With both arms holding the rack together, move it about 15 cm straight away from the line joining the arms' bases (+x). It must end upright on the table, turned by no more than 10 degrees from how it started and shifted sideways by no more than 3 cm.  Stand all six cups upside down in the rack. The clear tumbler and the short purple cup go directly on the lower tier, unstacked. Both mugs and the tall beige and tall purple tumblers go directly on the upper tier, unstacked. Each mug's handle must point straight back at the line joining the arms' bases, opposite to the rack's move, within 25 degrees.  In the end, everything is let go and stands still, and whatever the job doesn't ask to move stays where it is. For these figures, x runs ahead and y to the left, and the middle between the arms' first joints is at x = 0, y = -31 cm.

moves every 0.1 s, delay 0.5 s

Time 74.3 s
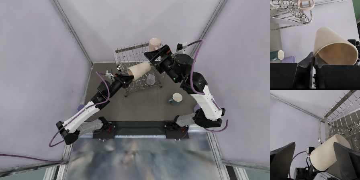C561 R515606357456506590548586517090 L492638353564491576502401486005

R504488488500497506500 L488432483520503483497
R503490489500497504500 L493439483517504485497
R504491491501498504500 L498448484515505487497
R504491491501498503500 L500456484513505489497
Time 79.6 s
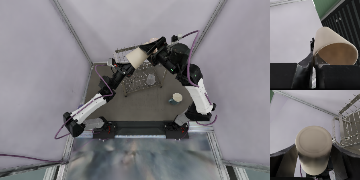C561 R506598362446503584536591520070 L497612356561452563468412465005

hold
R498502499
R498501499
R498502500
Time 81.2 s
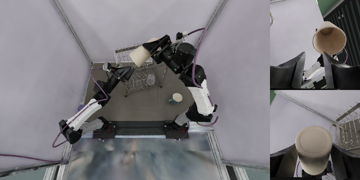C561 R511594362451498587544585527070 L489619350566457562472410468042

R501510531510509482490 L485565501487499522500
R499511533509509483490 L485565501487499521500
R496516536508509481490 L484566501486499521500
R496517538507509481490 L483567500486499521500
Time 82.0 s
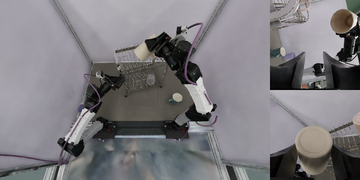C561 R516595374463491592569564534070 L475641349569488571502402482042

R500517536506509480490 L479559496486499520500
R501520536506509479490 L478559494486499520500
R502518533505508481490 L480552494488499518500
R502521532504508480490 L478550492487499519500
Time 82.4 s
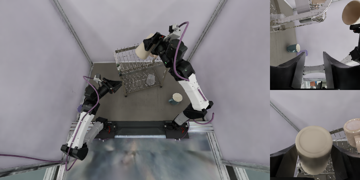C561 R516600382468492594580551532070 L469652348567503574516402489042

R503522532503509479490 L475550491487500520500
R503519527503507482490 L478543492488500517500
R501524524501506483490 L475540492487500518500
R499527521499505485490 L474537491487501519500
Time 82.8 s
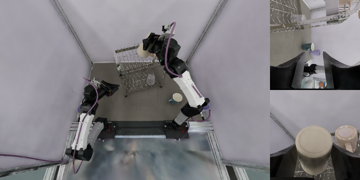C561 R517605392475493596591533526070 L461666348560523576535406501042

R498522517499503488490 L477529492489501517500
R498515514499502492490 L472528492489500518500
R498509511500501495490 L469529490488500520500
R499506509500501497490 L472524492490500517500
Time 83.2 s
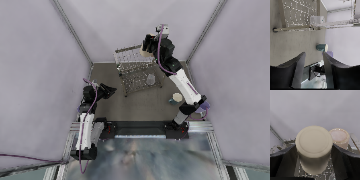C561 R518611399480495598596517521070 L454678347551540576549414512042

R499505508 L467524491488499518500
R499505508 L465525489487500519500
R499505508 L468520490489500517500
R499505507 L464521489488500518500
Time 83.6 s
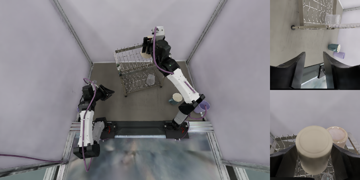C561 R518616401482498598598508518070 L447686346544554572561424521042

R499503505 L462521487487500519500
L464517488488500517500
R500497500 L461517488487500517500
R500497499 L459516486486500518500
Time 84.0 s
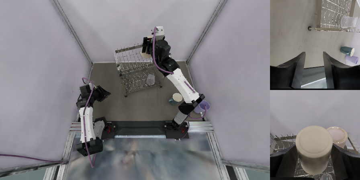C561 R518616402482498598598507518070 L437692346531567568572437529042

R500497499 L459515486487500517500
R500497499 L457514485487500517500
R500498499 L455514484486500517500
R500498499 L455512483486500517500
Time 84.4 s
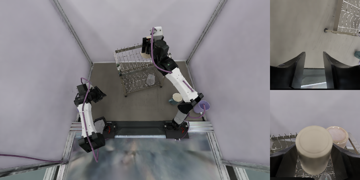C561 R517618404483499598598505517070 L428696345520575563579450536042

R500498499 L454511483486500517500
R500498499 L453511482485499517500
R500498499 L453510482485499517500
R500498499 L455508483486499517500
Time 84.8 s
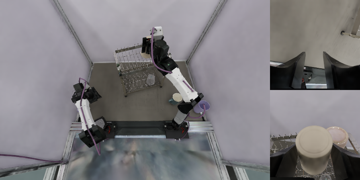C561 R517618404483499598598505517070 L416701343507584554584466542042

R500498499 L458506485488499516500
L463504487489499514500
L468503488490498512500
L473503490491498510500
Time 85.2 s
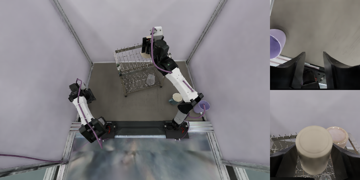C561 R517618404483498598598505517070 L402705339492590543587485548042

L480501492494499507500
L485503492494499505500
L488505492494500504500
L490507491493500503500
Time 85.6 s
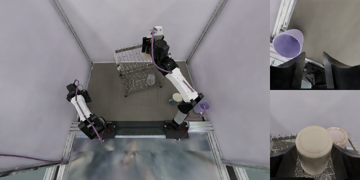C561 R517617403483498598598505517070 L391708336479592534587501550042

L491509490492499502500
L492512489491499501500
L493513488491499501500
L494512489492499501500
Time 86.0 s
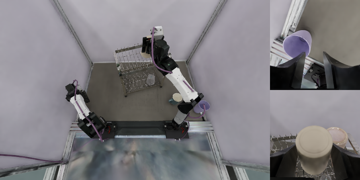C561 R517617403483498598598505517070 L387709335473592530586508551042

L496510489493499501500
L498510490494499500500
L500510489494499499500
L501510490494500498500
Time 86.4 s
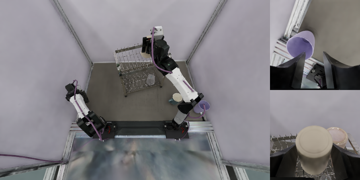C561 R517617403483498598598505517070 L385710335471592527586512550042

L501510490494500498500
L501509491494500498500
L501506493496500499500
L502503495
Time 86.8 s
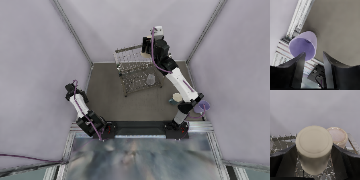C561 R517617403483498598598505517070 L383710334469591526585514551042

L502501496
L502500497
L502499498
L502499499
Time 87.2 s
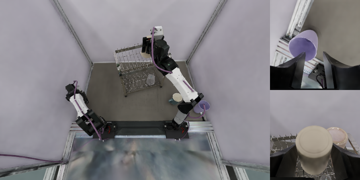C561 R517617403483498598598505517070 L383712333470593523585515550042

hold
hold
hold
hold
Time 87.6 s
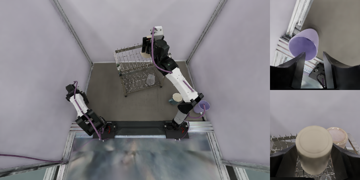C561 R517617403483498598598505517070 L383713332470593521585516550042

hold
hold
hold
hold
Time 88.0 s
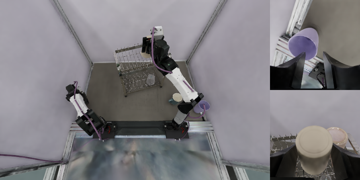C561 R517617403483498598598505517070 L383713332471593521585516550042

R499516502498500498490 L496502501502500502500
R498531504495500496490 L492504501504500504500
R498531504495500496490 L491504502504500504500
R498527504496500497490 L491511504504500504500
R499516503499500499490 L492519506504501503500
R499518503499500499490 L497528502501501501500
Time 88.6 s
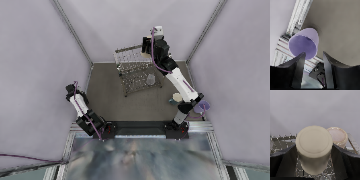C561 R517617403483498598598505517070 L383712332470593521585516550042

R499519503499500499490 L500530500500501499500
R501515501 L498519503
R503510499501501501490 L496511505
R504502498 L494504507
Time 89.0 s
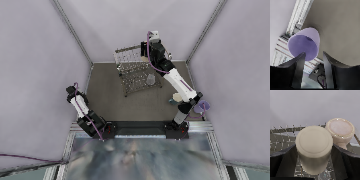C561 R516628405483506598598501517070 L383716330469593521585517551042

R505500497 L494502507
R505500498501500500517 L495501506502500501460
R505499497501500500517 L496501505501500500460
R505499497501500500516 L496501505501500500472
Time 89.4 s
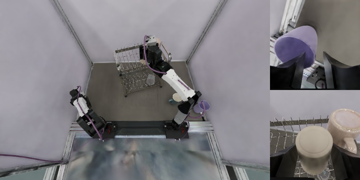C561 R514636406483511598598498517070 L385724328471594519585516550042

R505499497 L496501505501500500495
R504497498 L496500505501500500495
R503496499 L496500505502500500495
R501497500 L496500505
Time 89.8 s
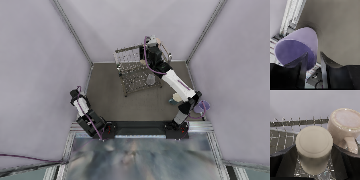C561 R514637406483510598598499517077 L385725328470593520585516550018

L497500505
R499502500 L497500504
R503504493497502498500 L497500504
R507505486496503497500 L497500504
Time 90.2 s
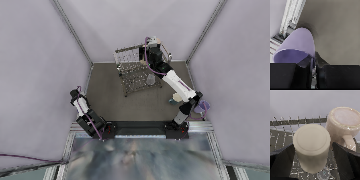C561 R516637406483509598599499517085 L385725328471594520585516550006

R506494472497502501500 L502491504502498498495
R505485461498501505500 L508481504503496495495
R499482457498499511500 L517474514508495493495
R496486459497498516500 L525469523514495492495
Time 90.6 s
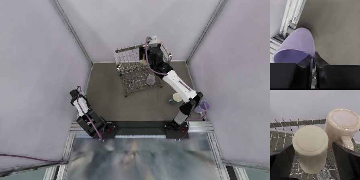C561 R516636406483508598599499517085 L384725328471594520585516550006

R496498473495499513500 L524474521513496494495
R493509479493498512500 L532476523515497493495
R489515482492498513500 L535475525516497493495
R488517481492497513500 L537475528517497492495
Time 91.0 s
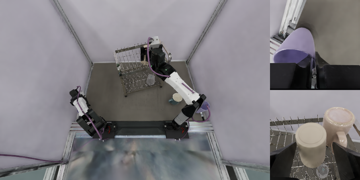C561 R518634401484508598599499516085 L384725328471594520585515551006

R488512478493496515500 L540474529518498491495
R491506477493497517500 L542475527518498490495
R490504477494496518500 L544475527518499490495
R489504477493496519500 L546476525518499489495
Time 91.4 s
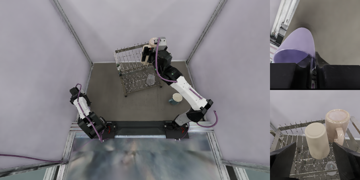C561 R518625390480503598597515519085 L389719333475593528583505556006

R488508477493495518500 L547478523518500488495
R487507478493495518500 L547481520517500487495
R487506477492495518505 L548482515515501485495
R487503477493495519505 L549482511514501484495
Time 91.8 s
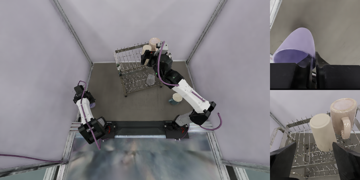C561 R516627383476504597593530522085 L402714342482588543583490555006

R487503478493495519500 L547482509513501485495
R489505477492494518500 L547480504512502485495
R489504477492494519500 L547477501512502484495
R489503478492494518500 L543476499511502484495
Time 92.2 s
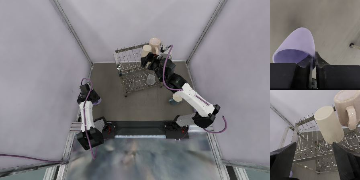C561 R515628377472504596587544523085 L413709347490583555583476551006

R489504478492494518500 L541474495511502484495
R489504478492494518500 L540472493510503484495
R490505478491494518500 L540470490510504484495
R491505478491494517500 L537465489510505484495
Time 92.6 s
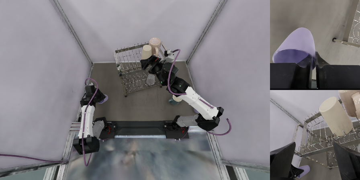C561 R514627369467503594575561524089 L429704349504576565580459543006

R492504479491494517500 L534461489510505484495
R492506479491494517500 L530456489511505484495
R491506485493495512500 L522462494509503488495
R491507486493495511500 L520454495511503487495
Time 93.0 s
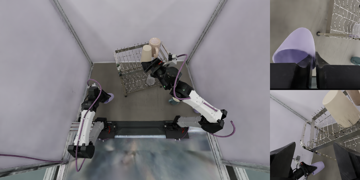C561 R513626363463502593564573524089 L439699347516569571576446536006

R491506486493495511500 L519448497513503486495
R492509484493494511500 L522441496515504484495
R493509484493494509500 L523434498517504482495
R493508486494495507500 L522430500517504481495
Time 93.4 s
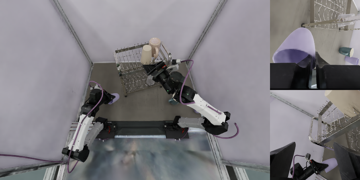C561 R514626355458500591548585522089 L451691341532560573570433524006

R492508487495495506500 L520429503517503480495
R490510491496496503500 L515441503515502484495
R490510496496497501500 L517442503514503484495
R490507499497498500500 L518440504514503483495
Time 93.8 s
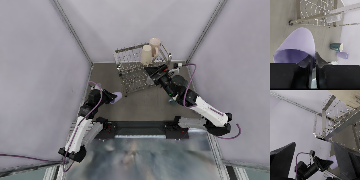C561 R514626351455499589539590521089 L456684340540554575564426519006

R490507500497498499500 L520432506516503481495
R490507500497498499500 L515439506515501484495
R490507500497498499500 L515437506515501483495
R491506500 L516435506515500482495
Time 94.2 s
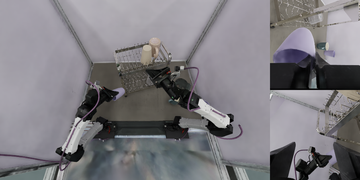C561 R515627346452498587530593519089 L461670340549538578553415508006

R493505500 L518429507516500480495
R495504500 L514438505514500483495
R498502499 L513437505514499481495
L514434504514499479495
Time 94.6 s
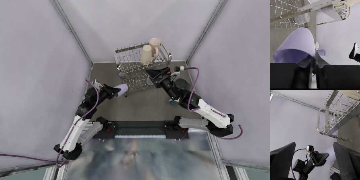C561 R515627346451498587529594519089 L467661341556527579543410500006

L518428503515501477495
L521425505515501475495
L520424507515500473495
L518425506514499473495
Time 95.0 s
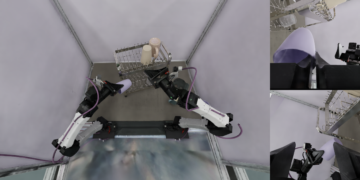C561 R513628346450499587529594518089 L472652343560516579534406493006

R501498500 L510434502513499477495
R501497500 L508443499511499480495
R500498500 L509454497508500484495
L510459494507502485495
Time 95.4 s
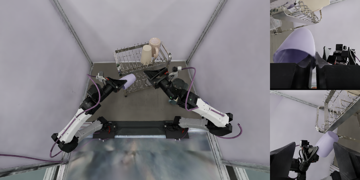C561 R512629346450500587530594517089 L479642346562504578522403487006

L510464496506502487495
L507466497505501488495
L505466495506501488495
L504466493506501489495
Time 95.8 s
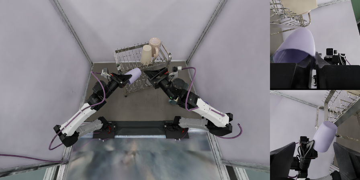C561 R512629346450500587530594517089 L487635351562492578509402482006

L503466493506501489495
L504467494505501489495
L504468494505501490495
L501468493505501490495
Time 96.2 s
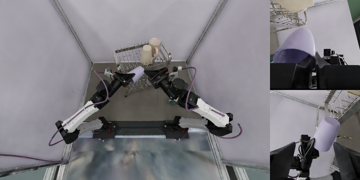C561 R513628346450500586530594517089 L493633352563488576504402482006

L497467492505501490495
L495466492505500490495
L494467492505500491495
L494468492505500491495
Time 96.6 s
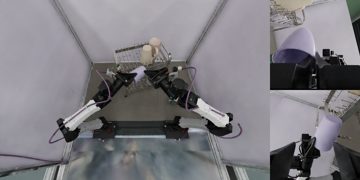C561 R512628346450500586530594517089 L495633352564487576502402481006

L495468491505500491495
L495471492505500492495
L496480494503500495495
L496491497
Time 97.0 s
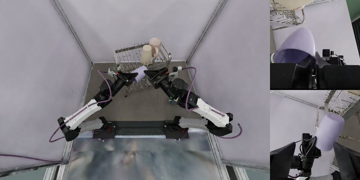C561 R512628346450500586530594517089 L497633352564486575501402482006

L498498499
hold
L500502499
L500503500
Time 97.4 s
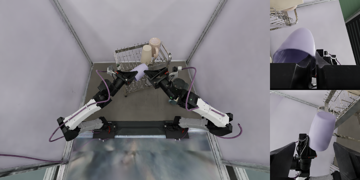C561 R512628346450500586530594517089 L496627351563480575495403478006

L500503500
L501503500
L501503500
L501504500
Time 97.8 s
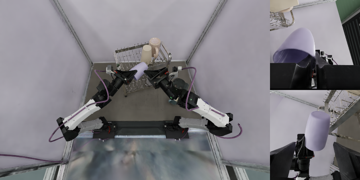C561 R512628346450500586530594517089 L495624350562478575493403477006

L501504500
L501503500
L501503500
L501502500
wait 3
R493499499498493504500
R487499498496486507500
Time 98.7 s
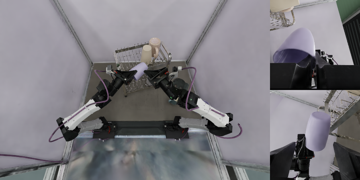C561 R512628346450500586530594517089 L495625350563478575493403478006

R486502513494485509500
R488506527493487510500
R488508525493490508500
R479510522494491505500
R475508519495493503500
R479503517497495503500
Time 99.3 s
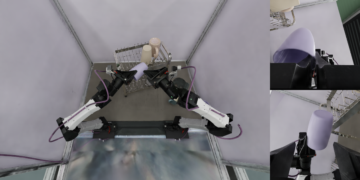C561 R512627346445499584526595518089 L495625350563479575493403478006

R485497518498498503500
R494490511500499505500
R498489508500500504500
R501489504501500504460
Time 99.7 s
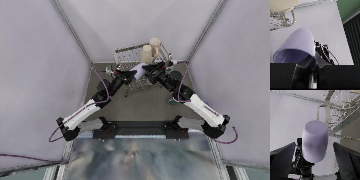C561 R508632356441503581522597513089 L495625350563479575493403478006

R502489503501500504460
R503491503500501503460 L500498500
R504495504499501502460 L499497500
R504495504499501502460 L499497500
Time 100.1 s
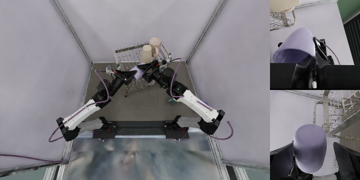C561 R502635361438506578523597511090 L495625351562479575494403478006

R504495504499501502460 L499497500
R504495503 L499497500
R504495502 L500497500
R504496502499502502490 L500497500501500499537
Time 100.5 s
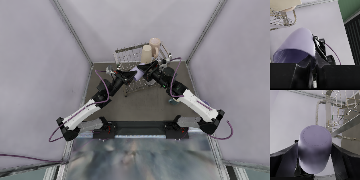C561 R501633361437504578521597512070 L496626351563480575495402479006

R504496502500502502490 L500498500501500499537
R503497502 L500500500501500500531
R500498498 L501506501
R499499497 L502509501498501503500
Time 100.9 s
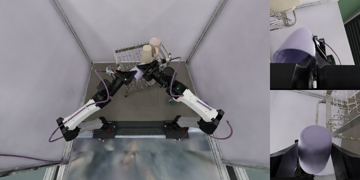C561 R501633361437504577521597512070 L495626351563480575495402479006

R499499497 L502510501498501503500
R500499498 L502510502498500503500
R500499498 L498516498496500504500
R500499498 L493521494495501506500
